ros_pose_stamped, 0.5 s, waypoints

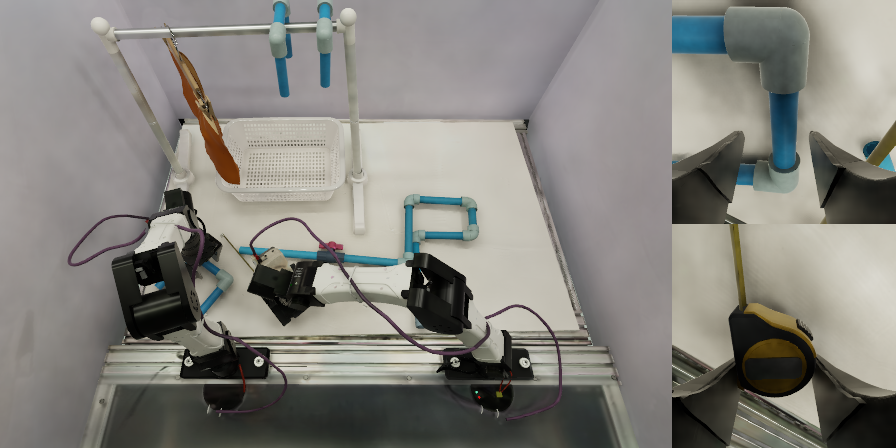R 130 152 39, 31 25 -92, 65 -76 1, 54. L 239 389 34, 11 20 -97, 83 -56 -2, 53. Camera -164 49 967, 49 0 -87, 0 -100 0
right_pose: {position: {x: 0.1301, y: 0.1518, z: 0.0392}, orientation: {x: -0.917, y: -0.343, z: -0.193, w: 0.065}}
right_gripper: {position: 0.0544}
left_pose: {position: {x: 0.2392, y: 0.3892, z: 0.0336}, orientation: {x: -0.878, y: -0.465, z: -0.095, w: 0.062}}
left_gripper: {position: 0.0528}

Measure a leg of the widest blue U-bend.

right_pose: {position: {x: 0.1350, y: 0.1526, z: 0.0567}, orientation: {x: -0.917, y: -0.332, z: -0.212, w: 0.069}}
right_gripper: {position: 0.0295}
left_pose: {position: {x: 0.2446, y: 0.3884, z: 0.0206}, orientation: {x: -0.879, y: -0.461, z: -0.106, w: 0.060}}
left_gripper: {position: 0.0125}
